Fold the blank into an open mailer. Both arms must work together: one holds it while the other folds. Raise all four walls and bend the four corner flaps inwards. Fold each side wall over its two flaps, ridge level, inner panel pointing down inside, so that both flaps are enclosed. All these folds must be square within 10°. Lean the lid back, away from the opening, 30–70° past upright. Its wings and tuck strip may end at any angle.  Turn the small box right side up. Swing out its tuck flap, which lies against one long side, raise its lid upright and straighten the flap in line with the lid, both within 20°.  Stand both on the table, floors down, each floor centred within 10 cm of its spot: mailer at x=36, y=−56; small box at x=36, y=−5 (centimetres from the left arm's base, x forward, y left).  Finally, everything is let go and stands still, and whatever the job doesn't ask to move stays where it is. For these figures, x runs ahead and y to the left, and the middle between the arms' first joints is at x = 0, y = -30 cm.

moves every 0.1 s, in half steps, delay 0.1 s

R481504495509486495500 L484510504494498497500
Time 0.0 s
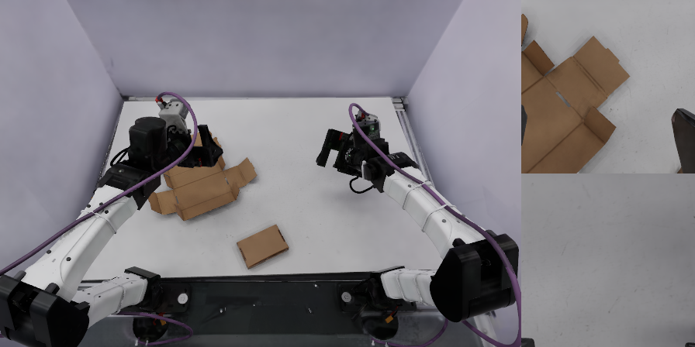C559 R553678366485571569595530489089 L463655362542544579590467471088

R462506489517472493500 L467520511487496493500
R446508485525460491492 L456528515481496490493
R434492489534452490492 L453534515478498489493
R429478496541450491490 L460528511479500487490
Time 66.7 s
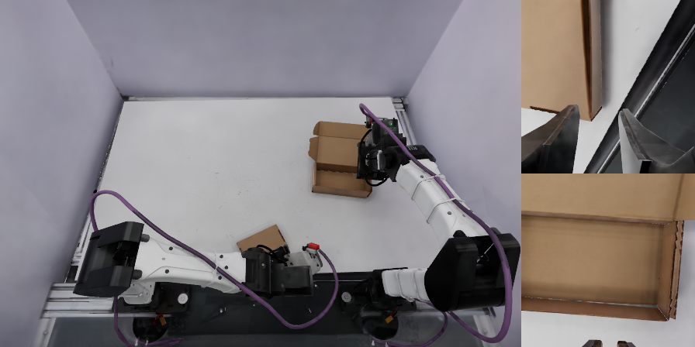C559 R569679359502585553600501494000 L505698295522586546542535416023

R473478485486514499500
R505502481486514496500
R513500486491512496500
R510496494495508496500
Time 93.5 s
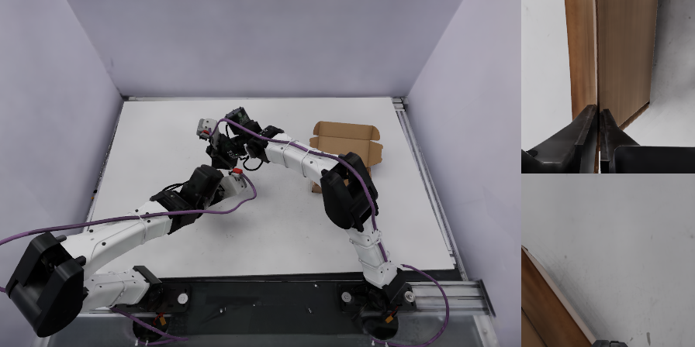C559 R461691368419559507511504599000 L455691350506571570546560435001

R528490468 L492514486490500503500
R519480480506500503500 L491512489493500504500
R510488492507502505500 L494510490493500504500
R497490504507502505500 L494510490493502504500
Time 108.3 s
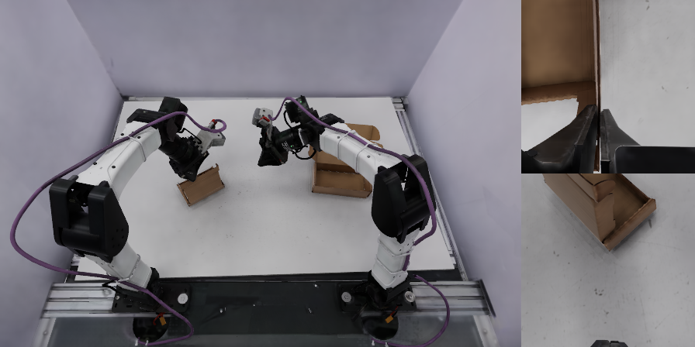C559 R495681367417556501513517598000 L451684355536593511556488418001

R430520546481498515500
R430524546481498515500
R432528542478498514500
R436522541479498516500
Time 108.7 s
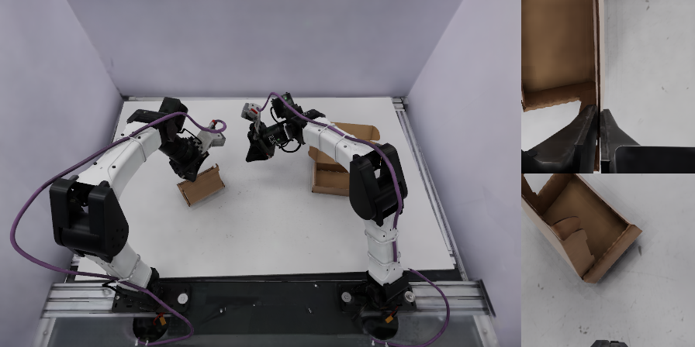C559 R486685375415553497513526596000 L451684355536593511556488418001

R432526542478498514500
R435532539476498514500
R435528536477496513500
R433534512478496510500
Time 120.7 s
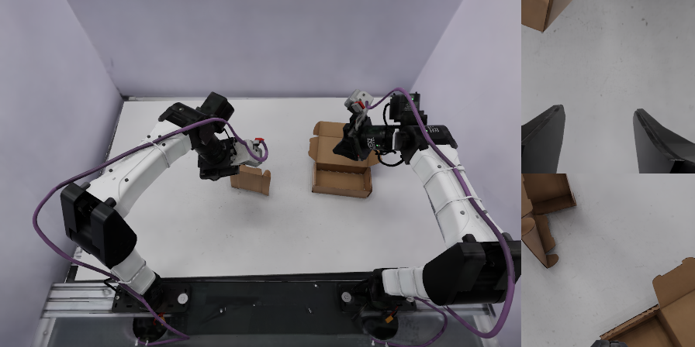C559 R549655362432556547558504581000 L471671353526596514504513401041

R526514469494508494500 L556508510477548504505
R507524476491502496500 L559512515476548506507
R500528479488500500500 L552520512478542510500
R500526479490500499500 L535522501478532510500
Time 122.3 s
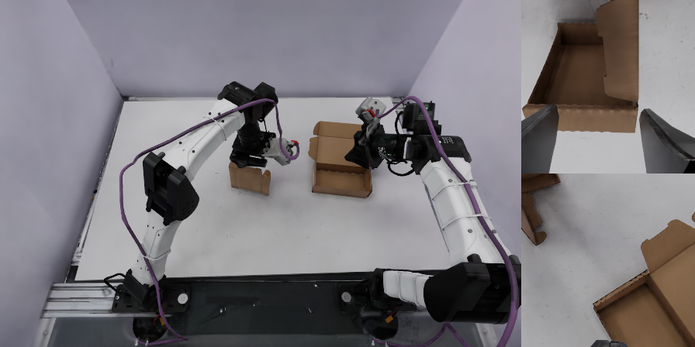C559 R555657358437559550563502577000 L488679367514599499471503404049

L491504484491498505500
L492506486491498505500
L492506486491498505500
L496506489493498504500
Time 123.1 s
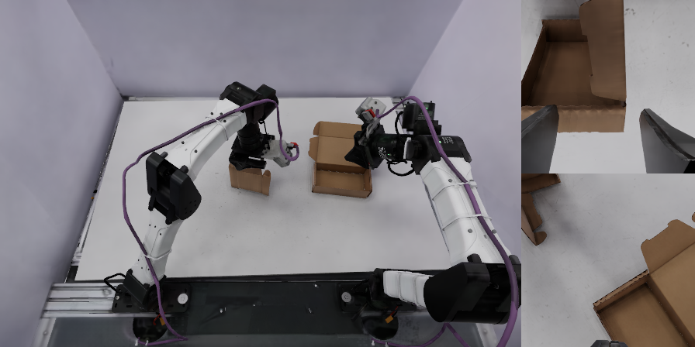C559 R555657358437559550563502578000 L487679365511599496472499404049

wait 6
L508510493504500507500
L513522486505500513500
L510524485503500514500
L505530493505500518494
L497528506508498518494
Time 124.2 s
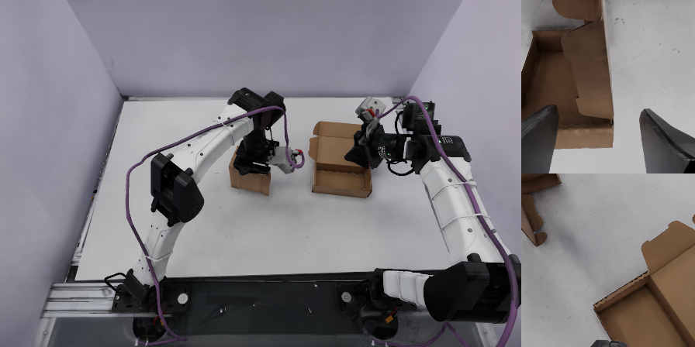C559 R555657358436559550563502578000 L491681361507600496470498405049

L490530510509498520495
L489536509506498519500
L490536508505498518500
L490534508506498515500
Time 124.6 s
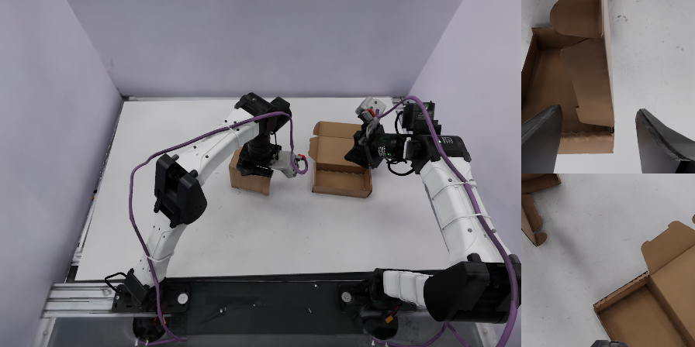C559 R555657358436559550563502578000 L490684362501600498471499404044

L491528509504498511500
L490528508504498511494
L493526508504498511494
L492524507503498510493
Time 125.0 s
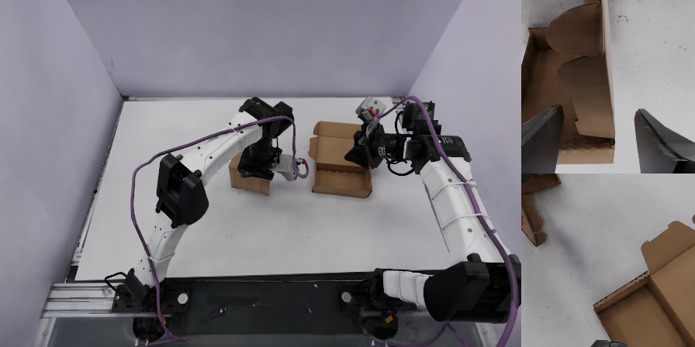C559 R555657358436559550563502578000 L490686362497600500471499404041

L491522505502500508500
L491520505501500506488
L491516505501500506488
L492510507503500505488
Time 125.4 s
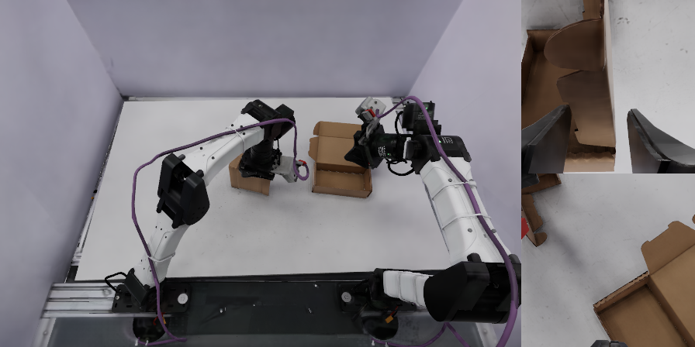C559 R555657358436559550563502578000 L490688362495600500471499404027

L491510505501500506488
L493510504500500504488
L494508501500500504488
L496508500499500503494
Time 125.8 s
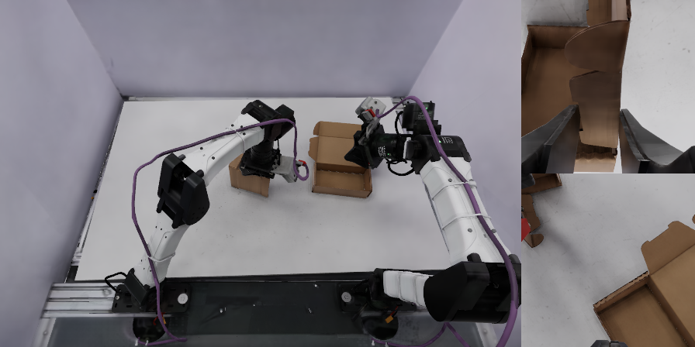C559 R555657358436559550563502578000 L490688362495600501471499404022

L496508500499500503494
L496508500499500503494
L494508501499500503504
L496508500
L494508501
L494508501
L496508500
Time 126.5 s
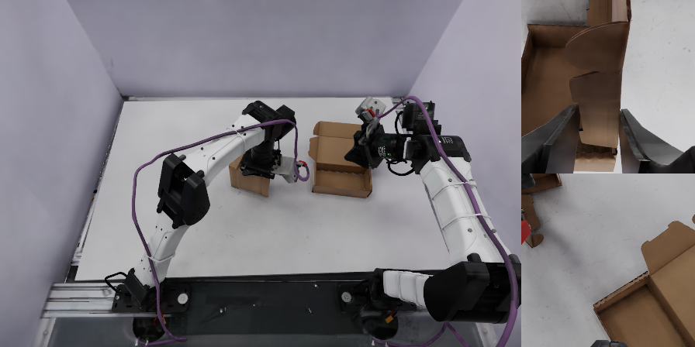C559 R555657358436559550563502578000 L490688362494600502471500404023

L496508500
L496508500
L497498499
L500488500500500500500
L490486506498496492500
L482484512496492484500
L466474521493484472500
L451464527492480461500
L440460531491476455500
L441460530492478449500
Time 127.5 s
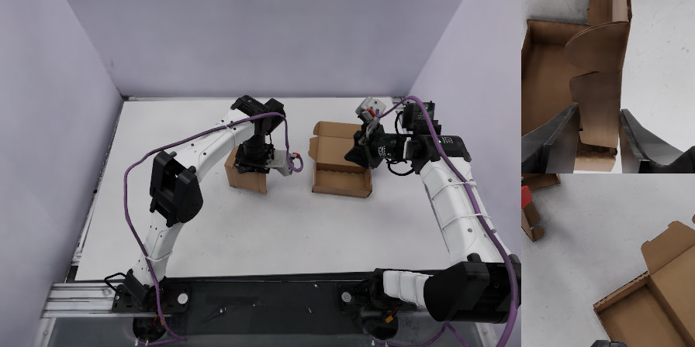C559 R555657358436559550563502578000 L483687366505600498482499402023

L451462523496480447500
L457466517498482444500
L457470517501484444500
L455472518504482445500
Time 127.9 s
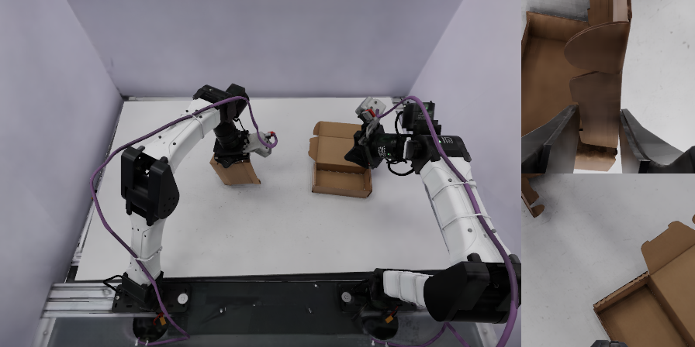C559 R555657358436559550563502578000 L474685368525597496494497400023

L454478516507482446500
L452480517509482447500
L451484516512484448500
L451488518516484450500
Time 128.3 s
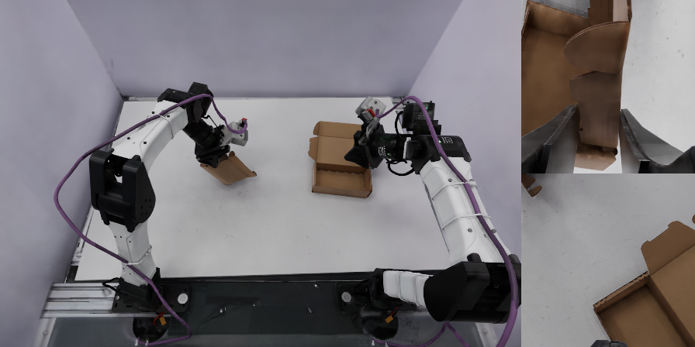C559 R555657358436559550563502578000 L465684368551586499509494401023

L452490517519482453500
L452492517522482453500
L453494519526482456500
L453496519526482456500
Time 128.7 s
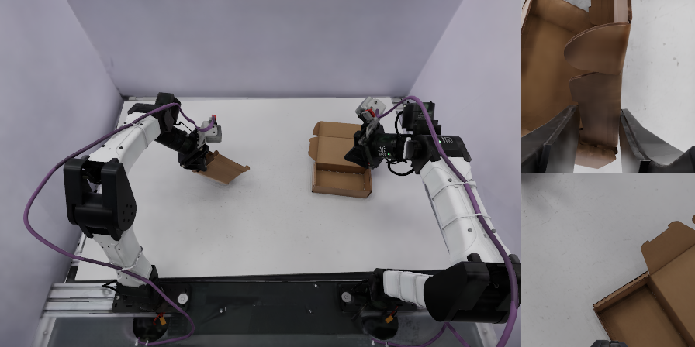C559 R555657358436559550563502578000 L457686366569572508521491403023

L453498519531482457500
L453500519534480458500
L455502518535480460500
L456502520536478462500
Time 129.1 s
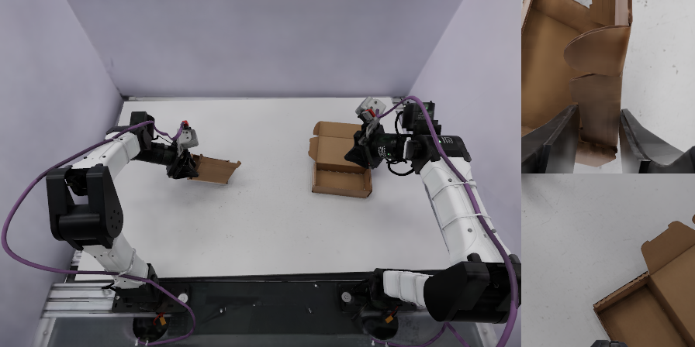C559 R555657358436559550563502578000 L450690364582554521531489405023

L457502522538478465500
L459502521541476466500
L463498523539478471500
L468492525539480476500
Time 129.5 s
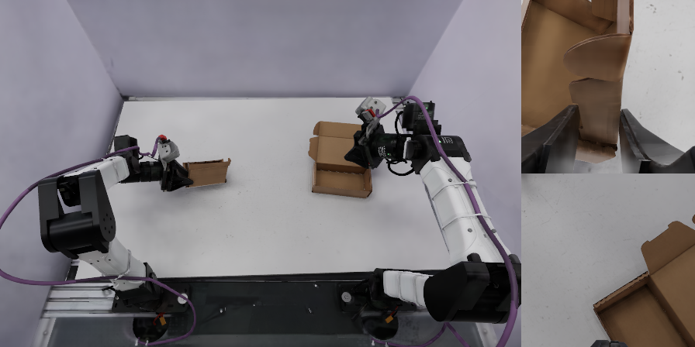C559 R555657358436559550563502578000 L445696361587535535541488410023

L471482530538484481500
L474478528537486484500
L474472528533490486500
L480472522531492485500
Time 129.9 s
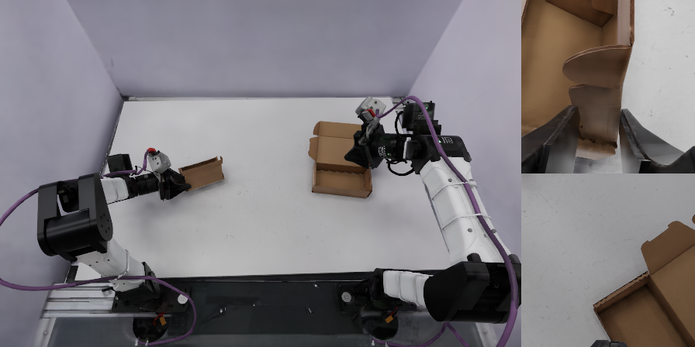C559 R555657358436559550563502578000 L442700361585525547550492414023

L485472518528496484500
L490472510525498484500
L491470509526500485500
L491470509524500486500
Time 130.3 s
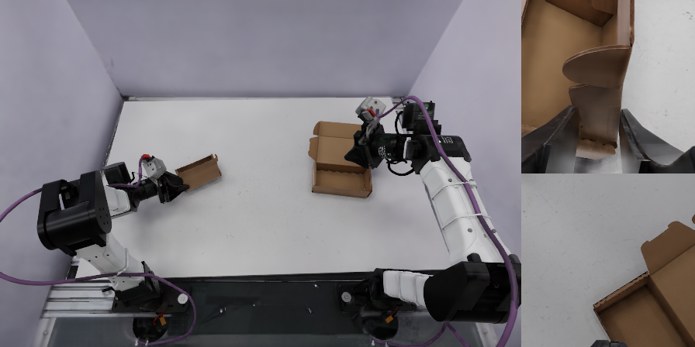C559 R555657358436559550563502578000 L440702361583518553555492417023

L492468507525502488500
L492468507526502490500
L491470505523502492500
L491472505522502495500
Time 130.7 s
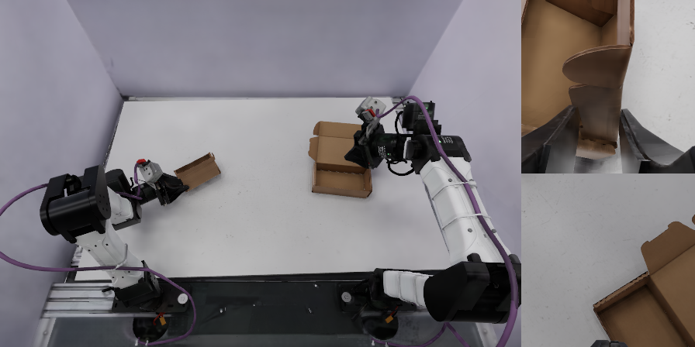C559 R555657358436559550563502578000 L439702361583509555556493417023

L493474504517502497500
L494474506516504500500
L496474505514504501500
L495478503513504502500
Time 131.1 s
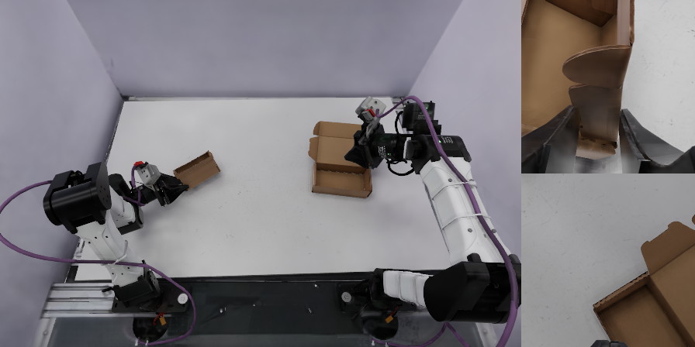C559 R555657358436559550563502578000 L439701362582506556557495418023

L495482503510504501500
L496488500508504502500
L497490502505504502500
L497494504
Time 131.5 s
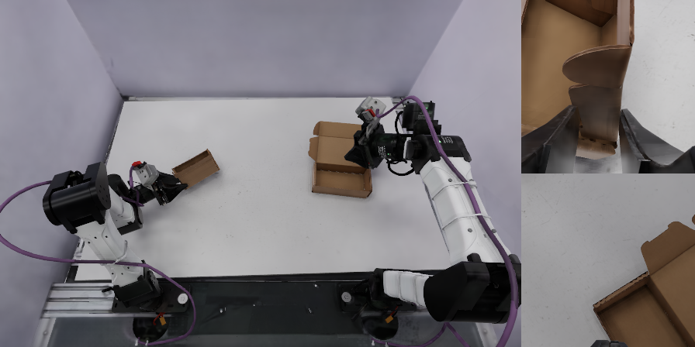C559 R555657358436559550563502578000 L439699361583504555555497417023

L498494505
L498496505
hold
hold
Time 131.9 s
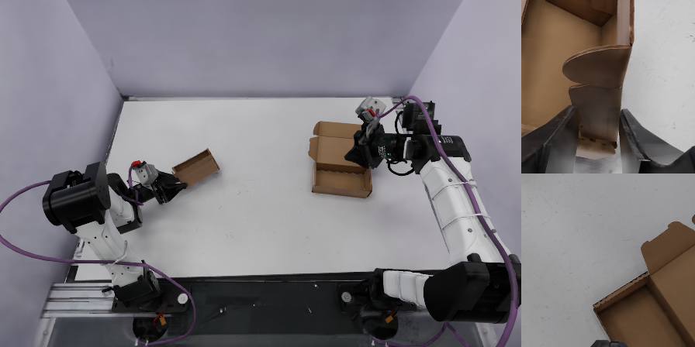C559 R555657358436559550563502578000 L439699362584504554554498416023

hold
R473510508501490502500 L501500497499498503500
R446520519500482504500 L502502492498500505500
R422528528502472508500 L504502486499500507500
R436522524502478508500 L504502486499500507500
R436518524505478509500 L506510483497500506500
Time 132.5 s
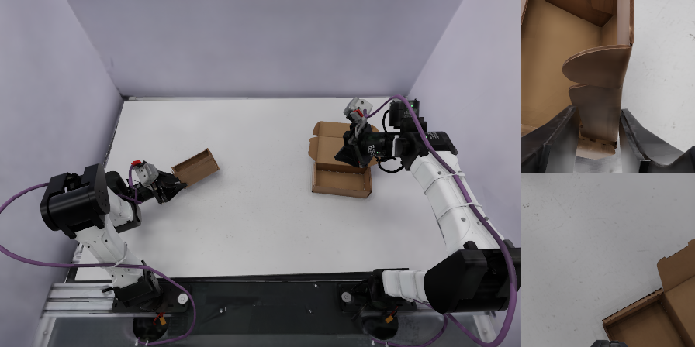C559 R548660360432559543556504583000 L439698362584505554554501416023

R432516526506476510500 L509516479494500506500
R415520529504470511500 L510518476494500506500
R431518525503476510500 L509516479496500505500
R432514526506476510500 L509516479494500506500
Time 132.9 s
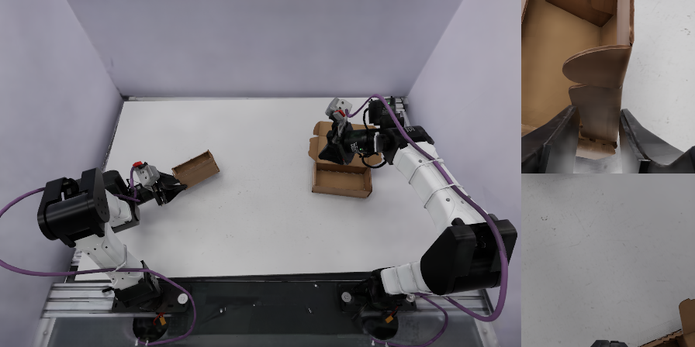C559 R536666364424557533544507590000 L439698360584508553553503415023

R430508526509474511500 L509516479494500506500
R415510532510470513500 L510514476495500507500
R430512523509474511500 L510512481496500505500
R432516522507474512500 L511516478494500506500
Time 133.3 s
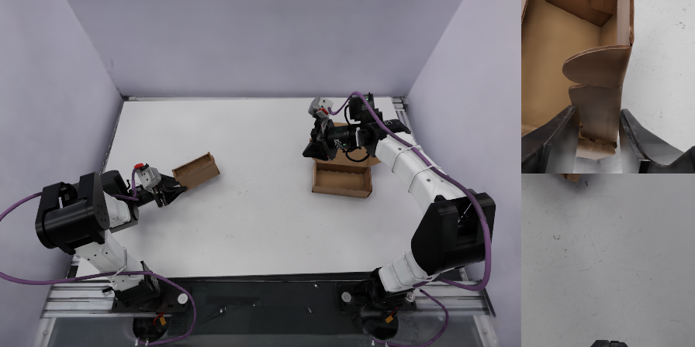C559 R527668368419553525534507594000 L439698358584510553553504415023

R430512523507472512500 L511518475492500507500
R415512529510468513500 L512518473493500508500
R428512519506472510500 L511514478494500506500
R430516514506472510500 L511518475494500506500
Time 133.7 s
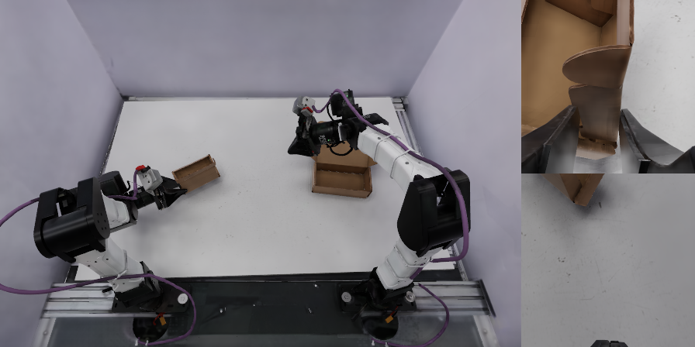C559 R515673373414549514521507598000 L440698356584513553553506415023

R431514516506472510500 L513520474492500507500
R420516524507468512500 L514518472492502507500
R434516514504472511500 L512514477495502507500
R434522509501472511500 L513516482496502505500
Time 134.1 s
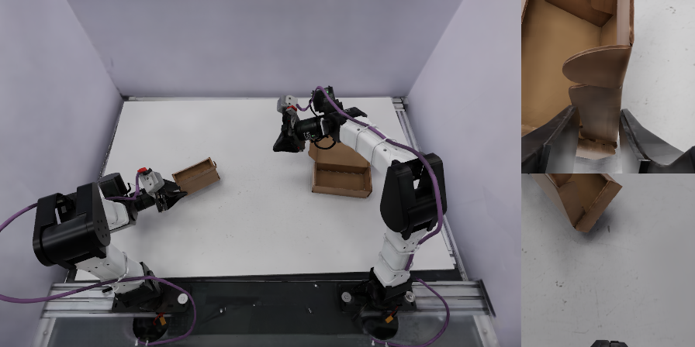C559 R504675377411546505508506600000 L440699354583516553553506416023

R433520507501470511500 L513520486
R419520515502466512500 L512520489
R436522504499472510500 L512518489
R438530496495470507500 L510518490
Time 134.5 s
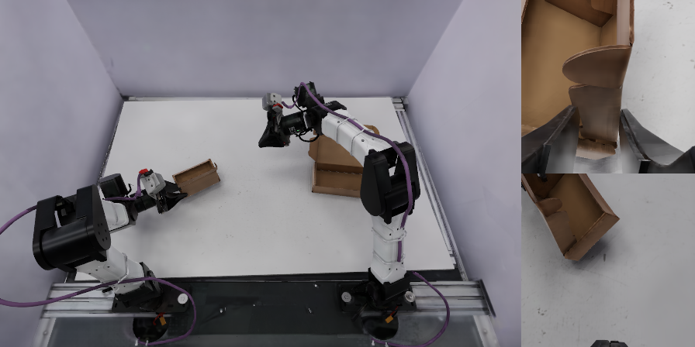C559 R493678383409541495495501600000 L440700354583517554553506416023

R440530495492470507500 L510520490
R426526507496466509500 L510520490
R443528493494472506500 L510520490
R442538470488476502500 L510518490
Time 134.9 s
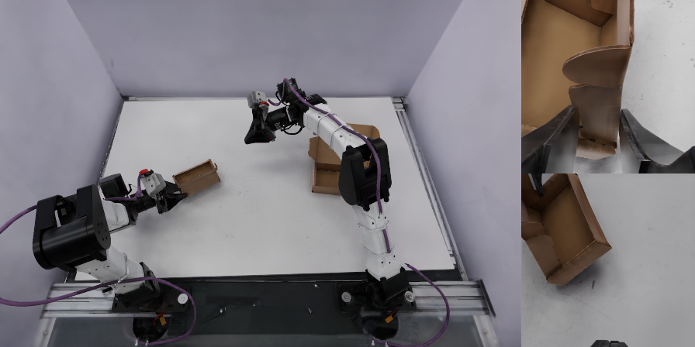C559 R482681388409537485482497598000 L440700353583517553553506416023

R443538459487480501500 L510518490
R428528465490480503500 L510514492
R422532459492484502500 L505508497
R430536452488488500500
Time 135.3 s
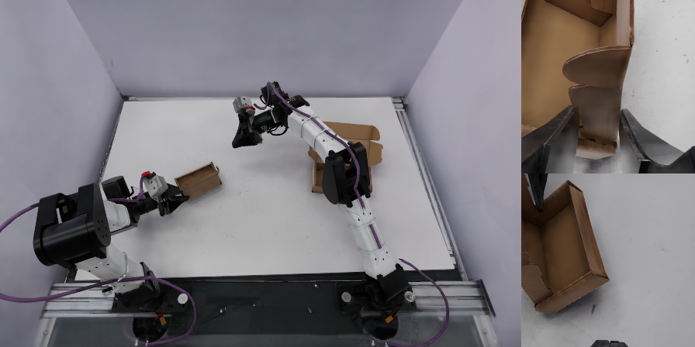C559 R472686385410536477474497596000 L441702352583518552553505415023

R447536450487494498500
R457530464488498500500
R467532473489502497500
R478514485493504499500
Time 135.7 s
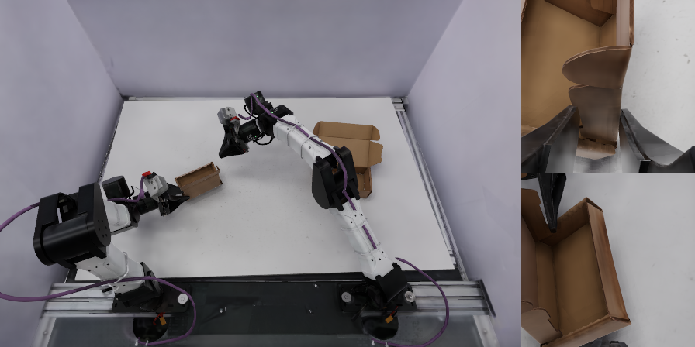C559 R464691379411535471470501595000 L442702352583518553552505415023

R480508488
R484510488495504496500
R486504487496504497500
R483502486
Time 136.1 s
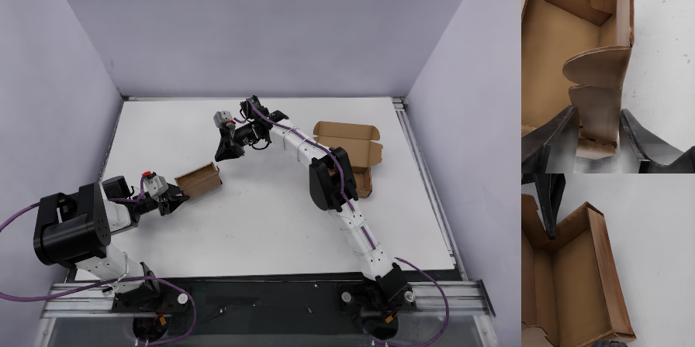C559 R461692378411534472470501595000 L442702352583518553552505415023

R485506485
R487506484497504495500
R490504487497504495500
R495500491
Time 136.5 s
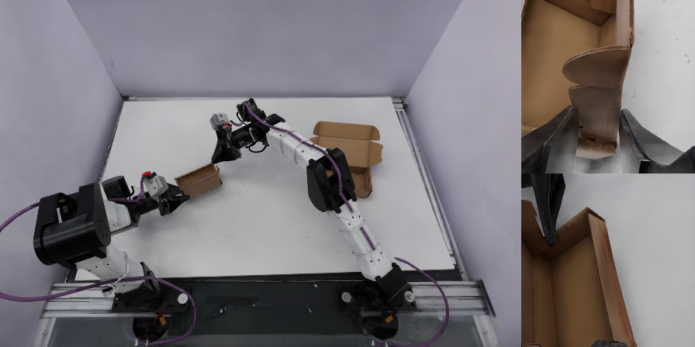C559 R458693376410534472470501595000 L442702352583518553552505415023

R501500493
R503500496
R504500495
R504500495
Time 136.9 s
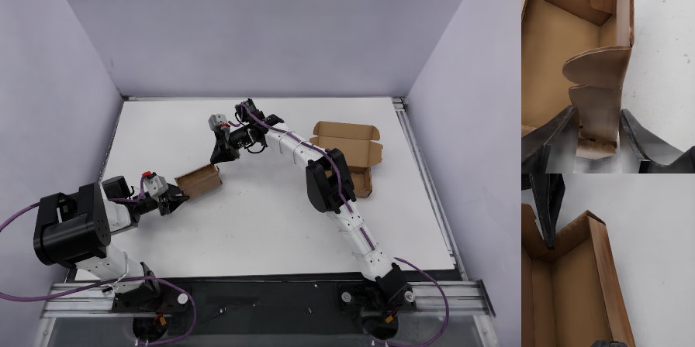C559 R458693376410535472470501596000 L442702352583518553552505415023

R503498494
R502492495
R499484498
R497480499
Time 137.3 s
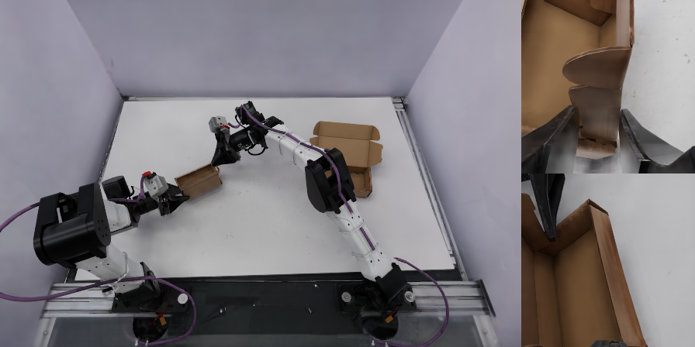C559 R458696375411536472472505596000 L441702352583518553553505415023

R500480500
R500484500
R500490500
hold
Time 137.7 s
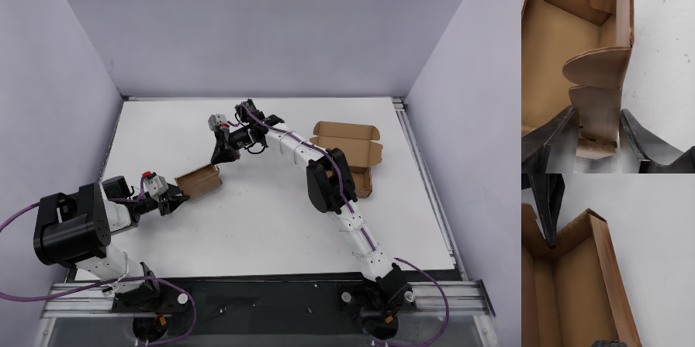C559 R458693376411536473472503596000 L441702352583518553553505415023

R500506500
R499508498
R500506500
R500508500
R500506500
R500506500
R500506500
R500506500
R500506500
R500506500
R500506500
R500506500
R503516494
R504526486
R503538489
R500538491
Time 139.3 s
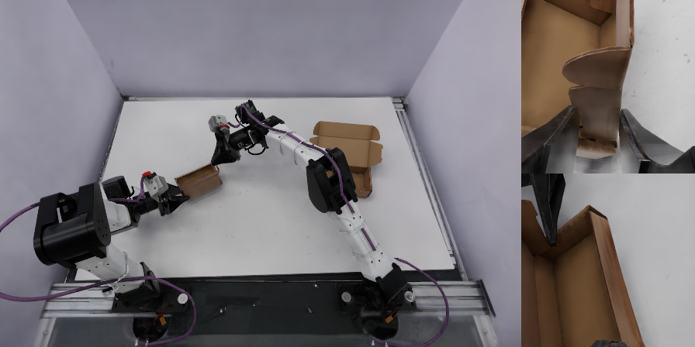C559 R459698374411537472472506596000 L441702352583518553553505415023

R490522503506498506500
R488528507507500505500
R489540509
R492554507
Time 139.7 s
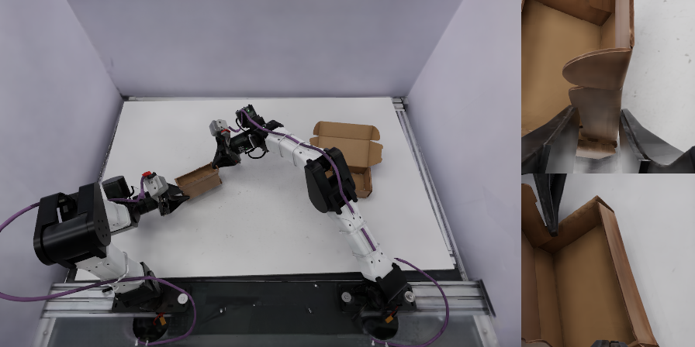C559 R458698375410535473472502596000 L441702353583518553553506415023

R496558505
R497564504
R500568500495500496500 L503504496
R502568499494500494500 L502504495
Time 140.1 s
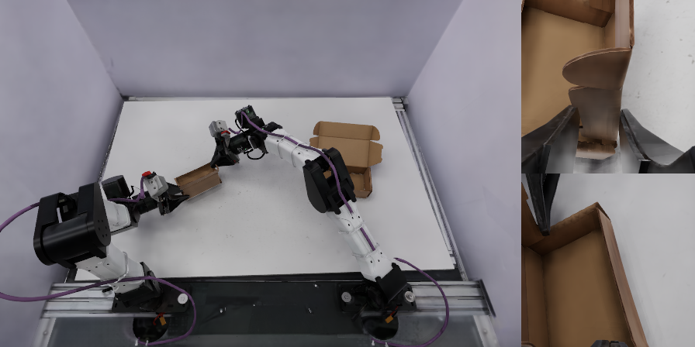C559 R457700376410534473471499596000 L441702353583518553553508415023

R503568498493500492500 L503506494494500497500
R503566498493502492500 L504506491494502497500
R503558498494502494500 L506508490493502495500
R505558497494502494500 L505508488493502495500
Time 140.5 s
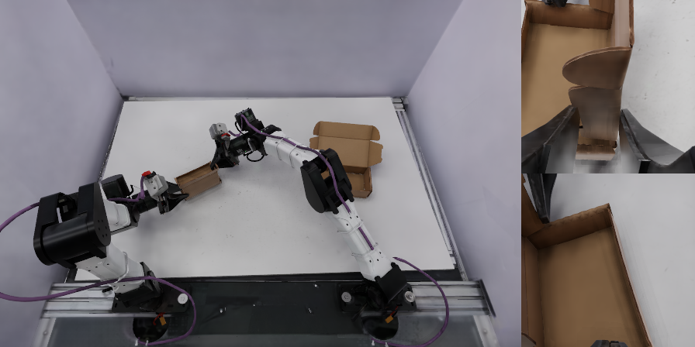C559 R456703376410533473471499596000 L441701354583517554553510416023

R507562496493502492500 L505508488491502496500
R507560496493502492500 L505508488491502496500
R506558494493502492500 L505508488490500494500
R508556493493502492500 L507508487490500494500
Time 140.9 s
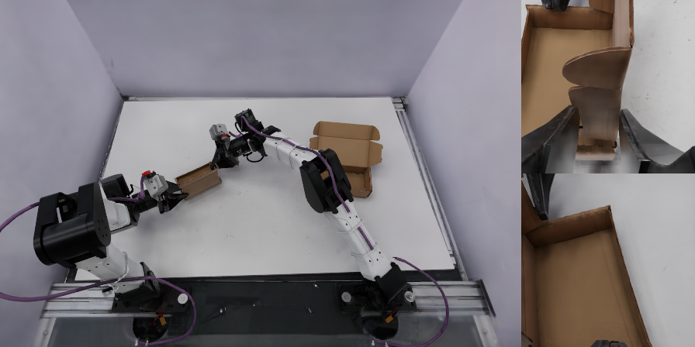C559 R456704377410533473471499596000 L441701354583517553552511415023

R508554493493502492500 L506508485490500494500
R508554493493502492500 L507510484490500494500
R510554492493502492500 L507510484490500494500
R510552492493502492500 L505508488490500494500
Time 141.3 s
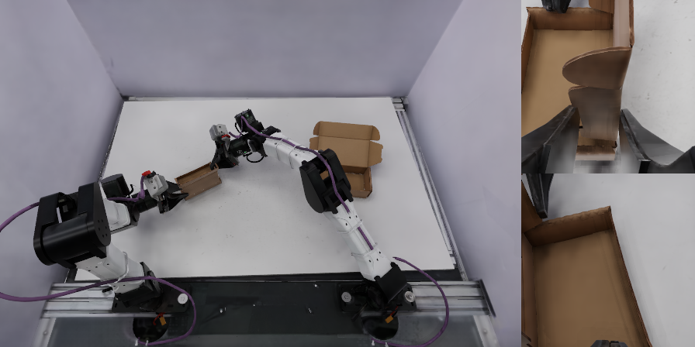C559 R456705377410533473471498596000 L441701354583517553552511415023

R510544492492502490500 L506506490490500494500
R509536495492502490500 L504506491493500495500
R509534495492504490500 L506508490491500496500
R509534495492504490500 L504506491493500495500
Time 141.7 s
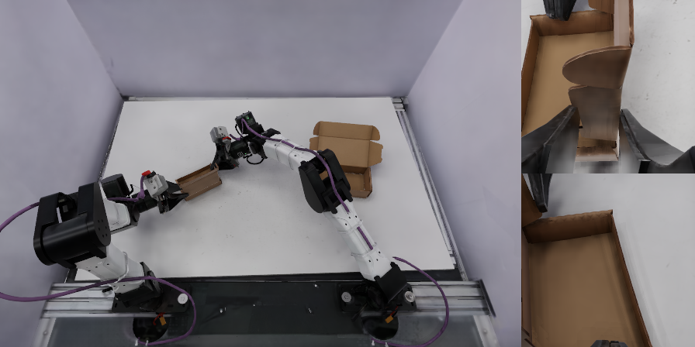C559 R456706376409532472470498595000 L441701354583517553552510415023

R510532497492504490500 L502502495496500497514
R508528498493502492500 L499500498500500500508
R508524498495502491500 L500498500501500502528
R506520499496504493500 L493486516512500505519
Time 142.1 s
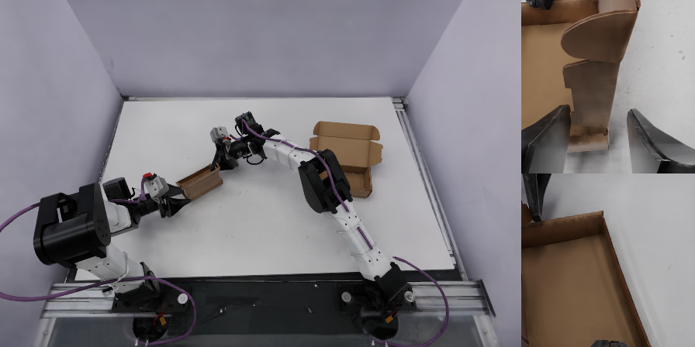C559 R456706376409531471469498595000 L442704350583519552553501415036

R504506503497504495500 L489480522517500506515
R500494504498502497500 L486476524520500507500
R503480510 L478472519520498507500
R505466513 L470470517521494509500
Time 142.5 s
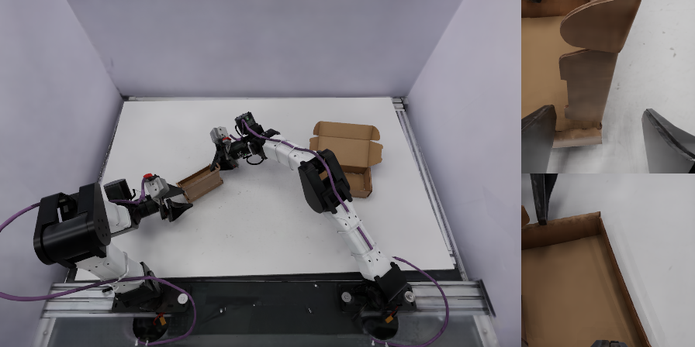C559 R456706376410531471469498595000 L442705349583520551553498415052

R517452523 L464464513524490510500
R529438532 L457456513527488512500
R549426543503510498500 L454448512528484514500
R566416553506514499500 L452446513528482514500
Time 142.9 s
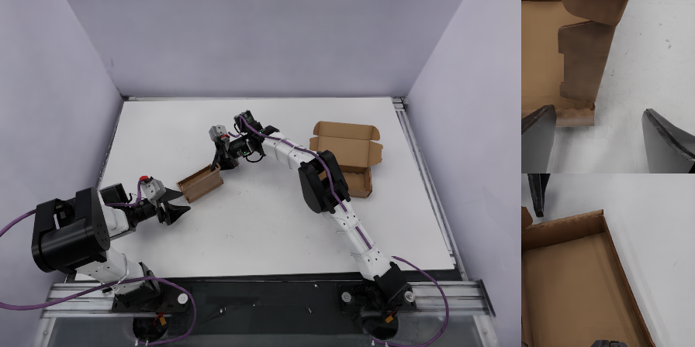C559 R457705376411534470469503595000 L440704347581520555557495418052

R564416549506516499500 L459450513528484514500
R570392543512518500500 L458448514524482514500
R566364536515518503500 L456442515523480512500
R548362528520512507500 L459444521524484514500
